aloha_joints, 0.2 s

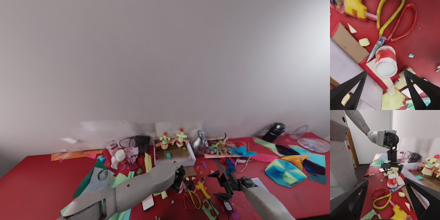R joints 12 -40 10 87 -40 21 84, 373 -230 207, 0 100 2, 100 0 0, 89. L joints 34 27 -74 -95 -41 34 74, 424 -33 98, 4 -8 -100, -87 49 -8, 89. Torso joints -157. Base. Camera 153 62 894, 84 -1 -55, -1 -100 0
[0.598, 0.474, -1.296, -1.658, -0.716, 0.592, 1.287, 0.99, 0.214, -0.706, 0.182, 1.521, -0.693, 0.374, 1.464, 0.99, -0.157, 0.000, 0.000, 0.000]

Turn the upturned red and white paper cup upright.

[0.580, 0.462, -1.297, -1.627, -0.716, 0.581, 1.262, 1.00, 0.211, -0.732, 0.197, 1.520, -0.702, 0.380, 1.453, 0.99, -0.157, 0.000, 0.000, 0.001]
